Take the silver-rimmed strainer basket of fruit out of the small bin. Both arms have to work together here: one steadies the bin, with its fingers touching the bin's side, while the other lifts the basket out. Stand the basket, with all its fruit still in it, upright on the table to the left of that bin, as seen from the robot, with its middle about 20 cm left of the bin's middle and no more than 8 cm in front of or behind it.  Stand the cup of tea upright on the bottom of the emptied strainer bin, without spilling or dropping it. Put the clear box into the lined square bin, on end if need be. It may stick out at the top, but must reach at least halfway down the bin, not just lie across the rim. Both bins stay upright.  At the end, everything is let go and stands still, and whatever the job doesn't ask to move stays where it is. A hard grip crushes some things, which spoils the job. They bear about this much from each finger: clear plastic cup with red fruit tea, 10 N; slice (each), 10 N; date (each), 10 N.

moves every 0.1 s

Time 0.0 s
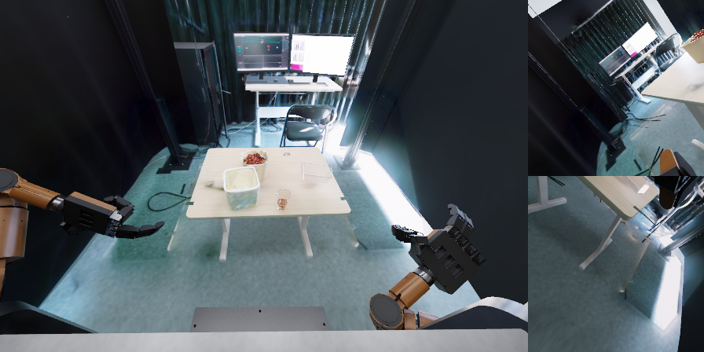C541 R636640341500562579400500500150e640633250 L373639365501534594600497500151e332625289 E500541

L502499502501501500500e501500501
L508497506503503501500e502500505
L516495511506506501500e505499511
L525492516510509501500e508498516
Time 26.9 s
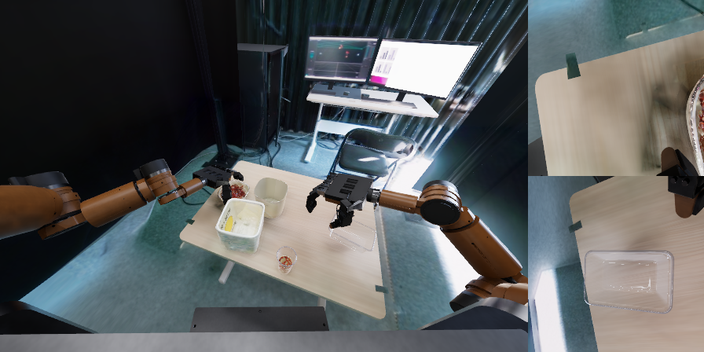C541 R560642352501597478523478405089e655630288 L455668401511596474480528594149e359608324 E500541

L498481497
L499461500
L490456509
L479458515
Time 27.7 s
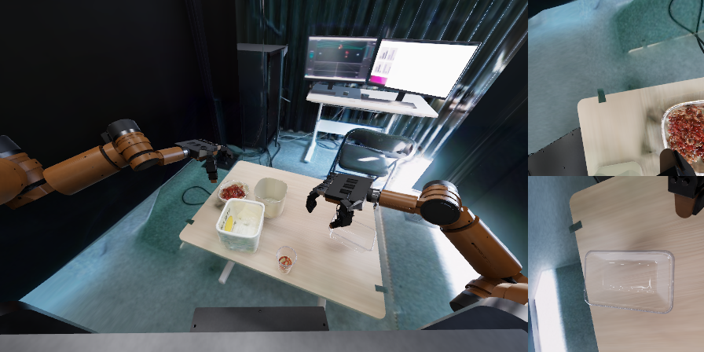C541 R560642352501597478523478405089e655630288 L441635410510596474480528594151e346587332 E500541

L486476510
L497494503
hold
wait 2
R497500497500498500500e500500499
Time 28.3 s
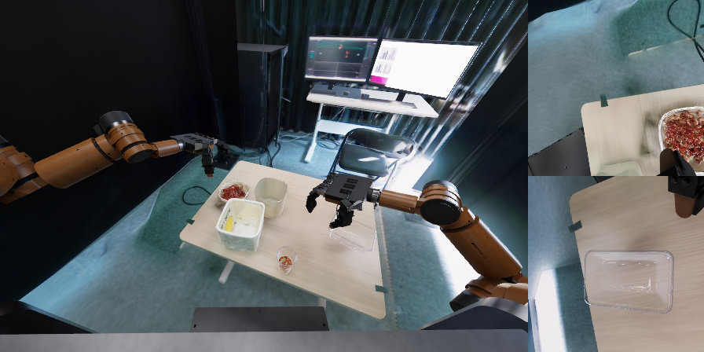C541 R560642352502597478524478405089e655630288 L439631412511596474479527594151e344583333 E500541

R487502489500494501500e497501501
R475504480499489502500e494502502
R467504471499485502500e490502505
R462502466499482504500e488502506
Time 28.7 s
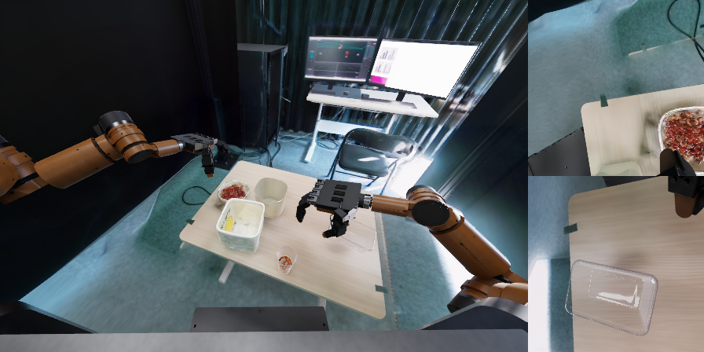C541 R548643342503597478543479412089e652631289 L439631412511596474479528594151e344583333 E500541

R459501464499481505500e486502506
R459499464499482506500e485502507
R461497466499483507500e485502507
R465497470498486507500e485502506
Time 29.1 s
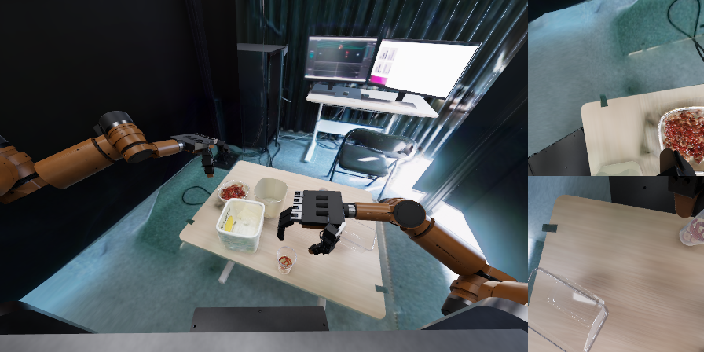C541 R531643327500598478567484427089e645632292 L439631412511596474479528594151e344583333 E500541

R470497474498489506500e486502505
R475498480499491505500e488501505
R482498486499494504500e491500504
R490499492499497502500e495500502
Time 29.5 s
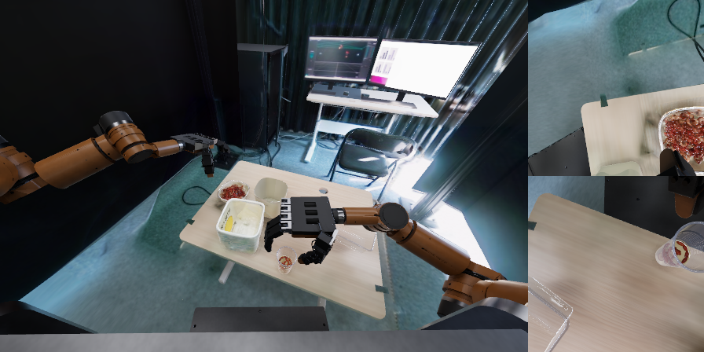C541 R521642319496597476576488436089e641632293 L439631412511596474479528594151e344583333 E500541

R496500497e497500501
hold
hold
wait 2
R500507500e498503494
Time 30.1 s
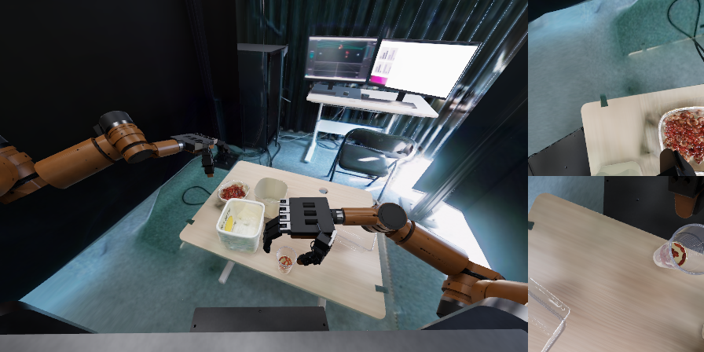C541 R521642319495597476576488436089e640633292 L439631412511596474479528594151e344583333 E500541

R501523500e494508481
R502533498e491511472
R501527496e492508477
R500510497e496503491
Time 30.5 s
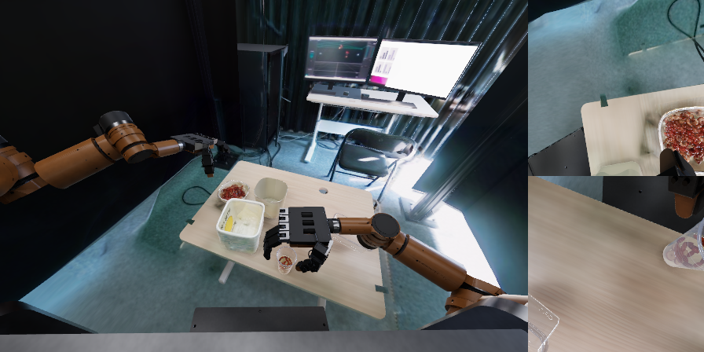C541 R521653318496597476576488436089e637636284 L439631412511596474479528594151e344583333 E500541

hold
hold
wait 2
R497500499500500500477
R495500497500500500477
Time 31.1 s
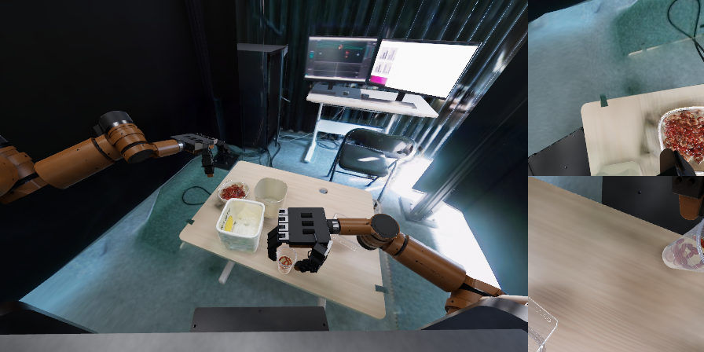C541 R520653318495597476576488436066e637636284 L439631412511596474479528594151e344583333 E500541

R496500497500500500487
R496500498500500500487
R498500499500500500493
R500500500500500500494
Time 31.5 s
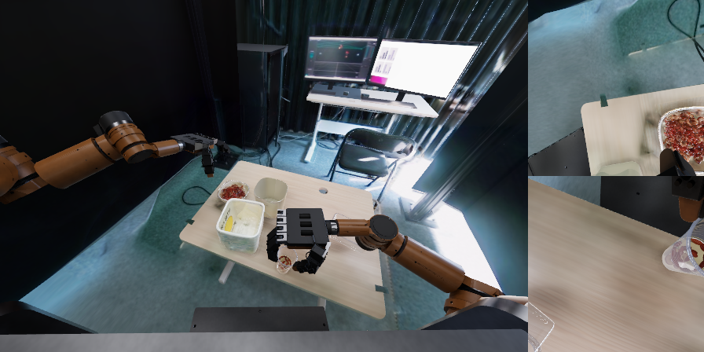C541 R519653317495597476576488436049e636636284 L439631412511596474479528594151e344583333 E500541

hold
hold
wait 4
R500491500
R500482500
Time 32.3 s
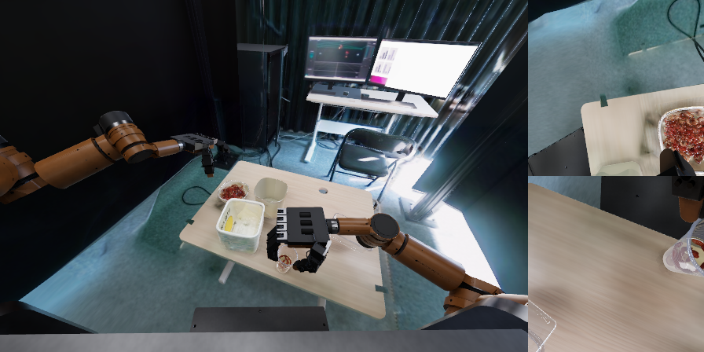C541 R519650317495597475576487436047e637635286 L439631412511596474479528594151e344583333 E500541

R500469501
R500457501
R500454502
R500455502
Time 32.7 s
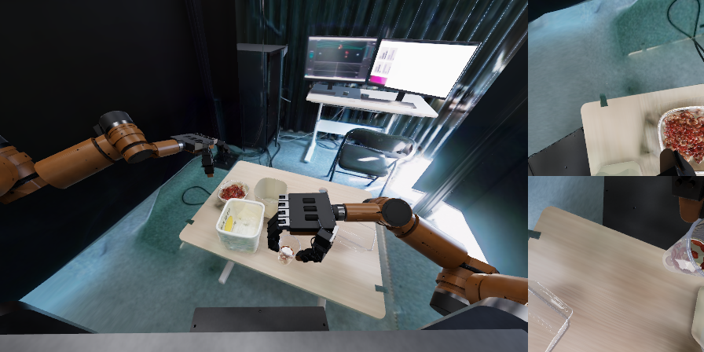C541 R519632316495597474576487436047e638630299 L439631412511596474479528594151e344583333 E500541

R499460508
R498465515
R498466516
R498466515
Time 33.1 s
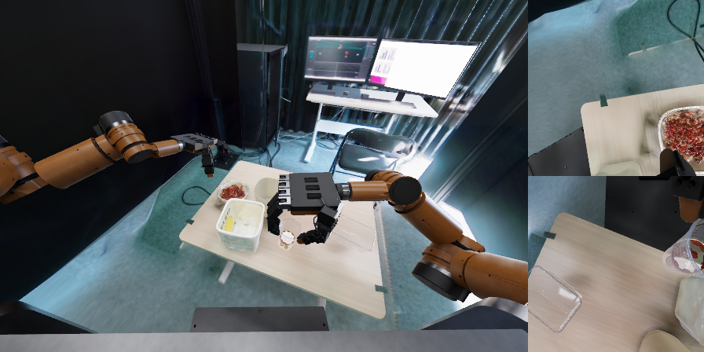C541 R518616321496597475576487437047e635624312 L439631412511596474479528594151e344583333 E500541

R499481509
R500496503
hold
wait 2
R498501505500501499500e498499502
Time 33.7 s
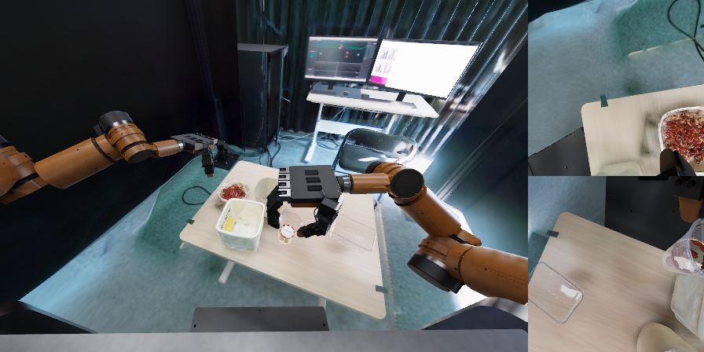C541 R518613323496597476576488436047e634621316 L439631412511596474479528594151e344583333 E500541

R494504520499506498500e495496505
R489506538499512498500e493494509
R487507553499515498500e490491512
R487507564499518498500e488489514
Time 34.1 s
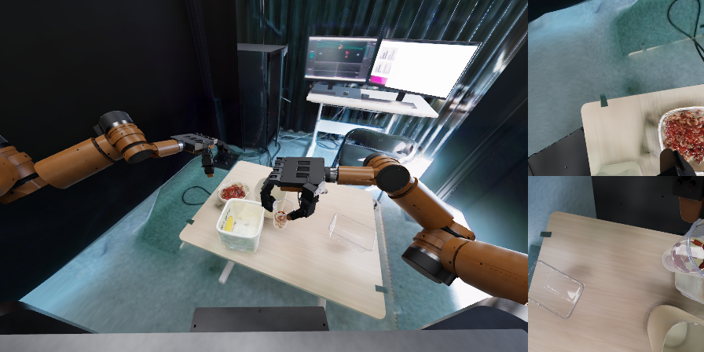C541 R513616343494596474561483422047e630618320 L439631412511596474479528594151e344583333 E500541

R487505571500520499500e486487515
R490501573501520500500e485485516
R494497570502519500500e486485515
R497494564503517501500e487485513
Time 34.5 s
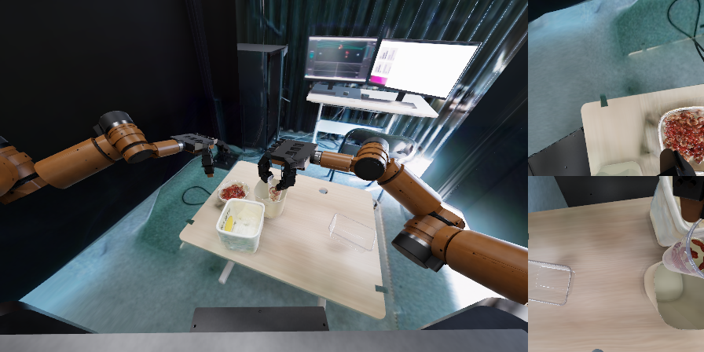C541 R509617375486597478534484407047e624612326 L439631411511596474479528594151e344583333 E500541

R498492554503514502500e489487511
R500493540503510501500e491490508
R500495522502505500500e495494505
R500498507e498498502
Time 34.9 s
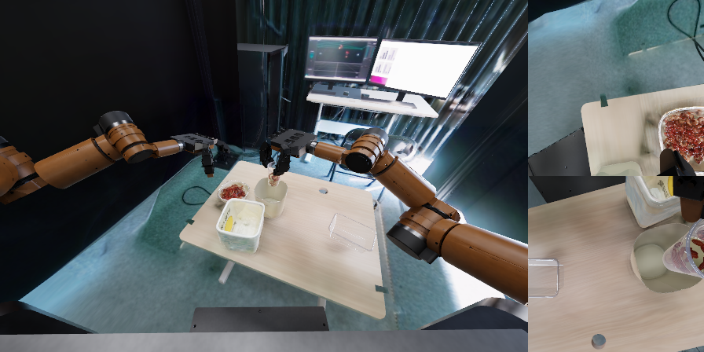C541 R509614389482597484523488403047e621608329 L439631411511596474479528594151e344583333 E500541

hold
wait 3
R499504501e498505496
R497515502501500501500e492516487
R495530502501501502500e487528477
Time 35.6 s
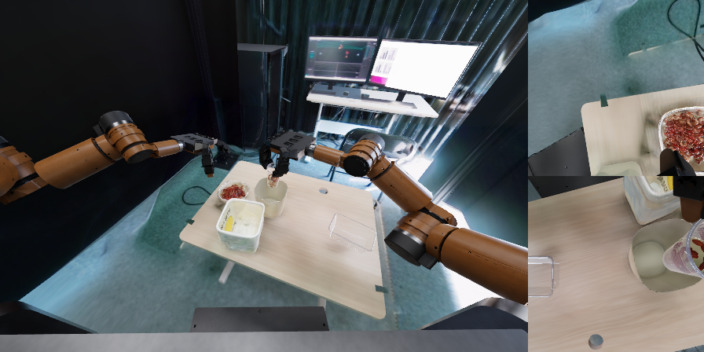C541 R508619390482597486522490403047e619613325 L439631411511596474479528594151e344583333 E500541

R496543501499503501500e483533469
R498550498498503501500e482532465
R500548496498503500500e486526467
R501532495497503500500e490515479
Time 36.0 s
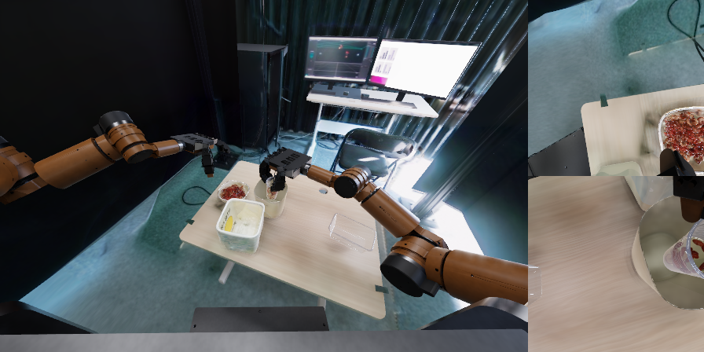C541 R508638390481597485518489402047e613625312 L439631411511596474479528594151e344583333 E500541

R500512497e496505492
R500502499
hold
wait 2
R499510499e502501499
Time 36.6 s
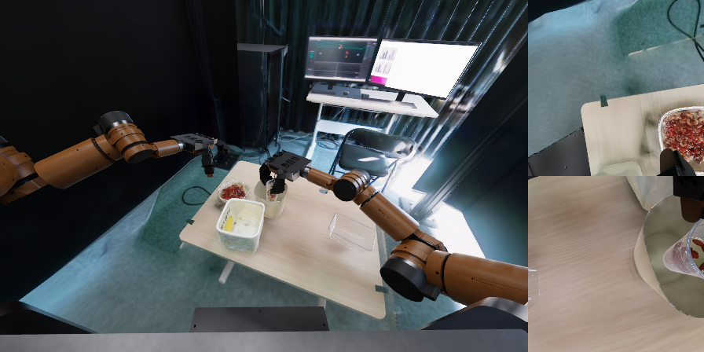C541 R508641389481597485517488402047e612626310 L439631411511596474479528594151e344583333 E500541

R499531499e506504495
R502535500e506504494
R502518499e503502497
R501504499
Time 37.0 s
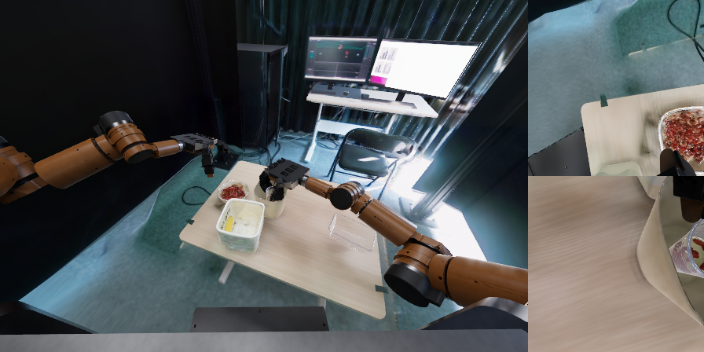C541 R508650389481597484517488402047e614627309 L439631411511596474479528594151e344583333 E500541

hold
hold
hold
hold
R500500500500500499510
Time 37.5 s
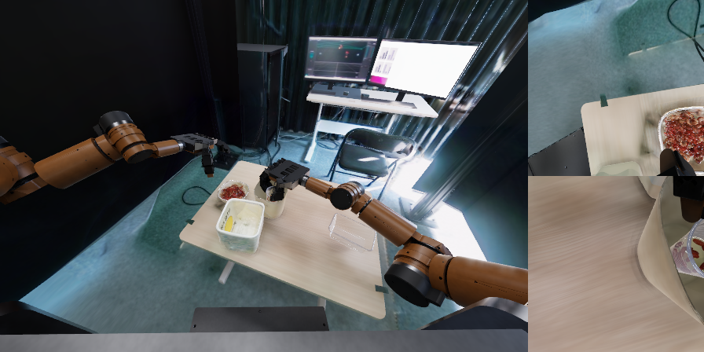C541 R508651389481597484517488402051e614627309 L439631411511596474479528594151e344583333 E500541

R500500501500500499510
R500499500500500500512
R501500500500500500510
hold
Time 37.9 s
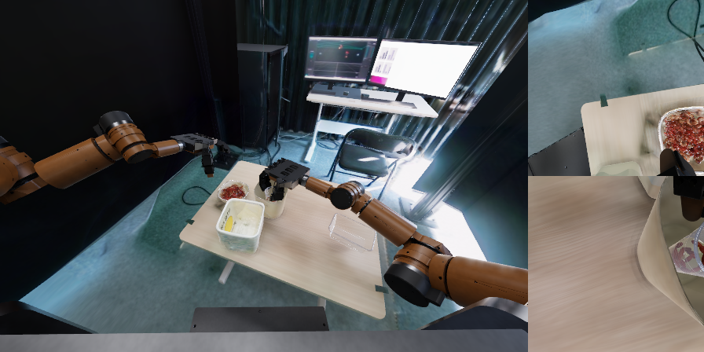C541 R508650389481597484517488402067e614627309 L439631411511596474479528594151e344583333 E500541

hold
hold
hold
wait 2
R500479500
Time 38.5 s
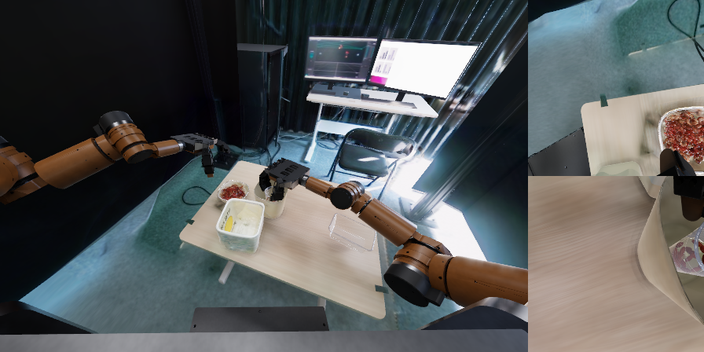C541 R509649389482597484517487402067e614627309 L439631411511596474479528594151e344583333 E500541

R500458500
R508456496503498501522
R517463491505496500522
R521468490504496500526
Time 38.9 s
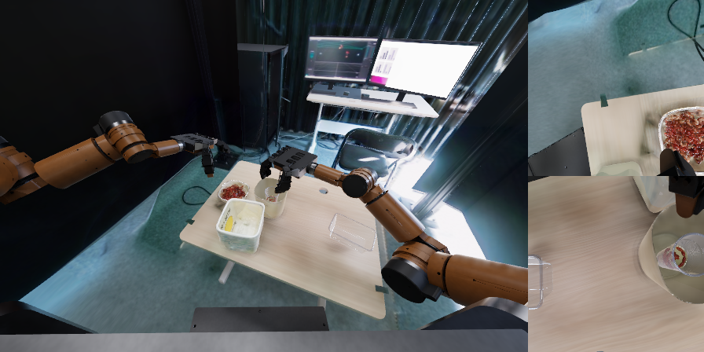C541 R513632387482598488521492403096e615627310 L439631411511596474479528594151e344583333 E500541

R521467490505496500520e525496509
R521467489505496499526e525494510
R522467490505496499520
R521467490505497500525
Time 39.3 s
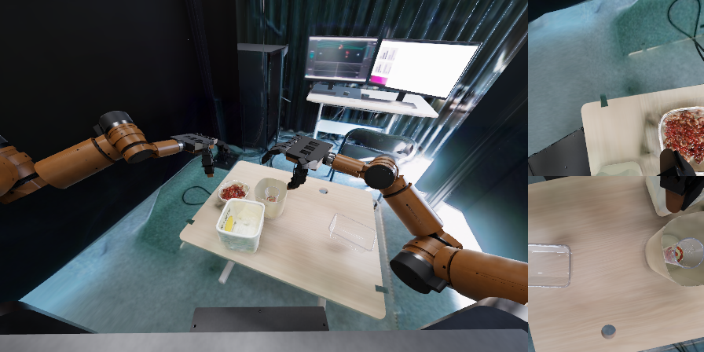C541 R523617382484598494527498404137e624625313 L439631411511596474479528594151e344583333 E500541

R521467490505497500520
R511481495503498500506
R502496500
hold
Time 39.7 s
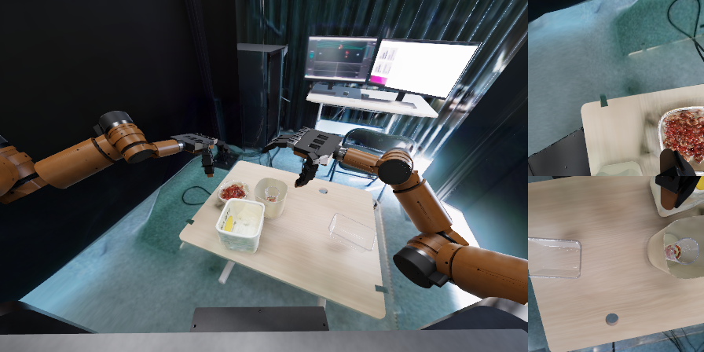C541 R527610380484599497529502404150e627623315 L439631411511596474479528594151e344583333 E500541

hold
R500500497499499500500e502499501
R499502490495497500500e506495505
R498504481489495501500e511491509
R500505473485494500500e515487512
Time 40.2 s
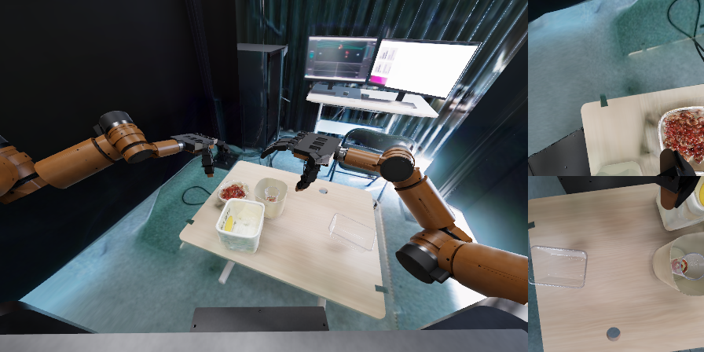C541 R526612373483597483535490407150e631621318 L439631411511596474479528594151e344583333 E500541

R504506466481494499500e519483514
R508507462477494498500e522480515
R514507459474495496500e524477515
R520505458471497495500e526474514
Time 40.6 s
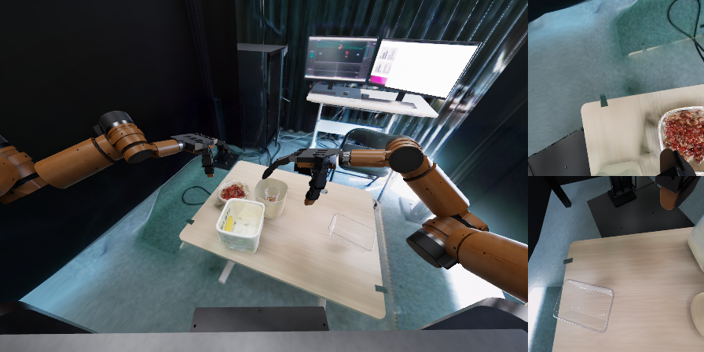C541 R531614354490583445541453422150e640611324 L439631411511596474479528594151e344583333 E500541

R525502460469500493500e528472512
R529499463468503492500e528472509
R530495466468505492500e528472506
R530491471469507491500e526473504
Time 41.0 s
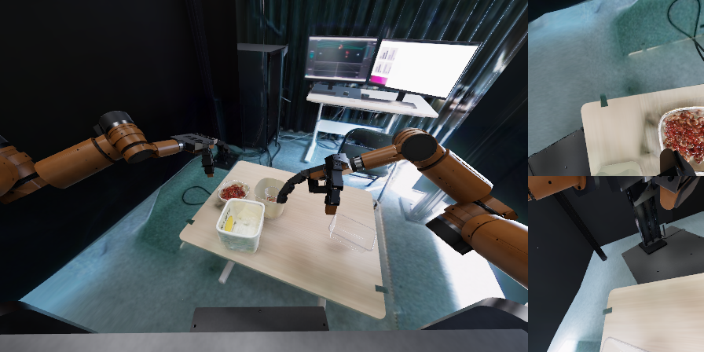C541 R543612337493545411529416455150e652599328 L439631412511596474479528594151e344583333 E500541

R528488478471509491500e524474501
R524485483473510492500e522477499
R522486488477510493500e519480498
R517488492481509494500e515485497
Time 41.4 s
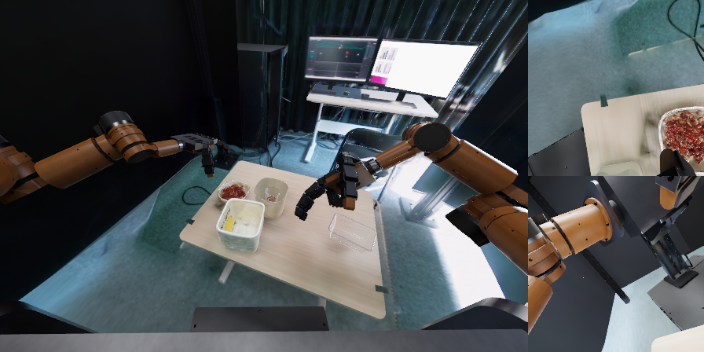C541 R553606329482508402514402490150e661590328 L439631412510596474480528594151e344583333 E500541

R512491495486506496500e510488498
R506495498493503498500e506493499
R502498500e502497500
hold
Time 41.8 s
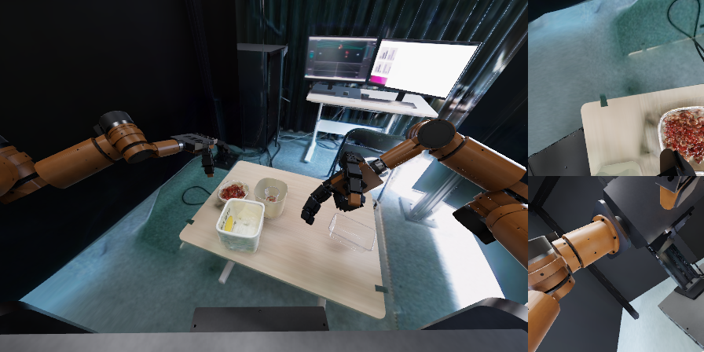C541 R556604328478499402511401499150e664587327 L439631412510596474479528594151e344583333 E500541

hold
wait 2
R502502499497501499500e501499499
R505507496489504495500e503498498
R509514493480507491500e505497497
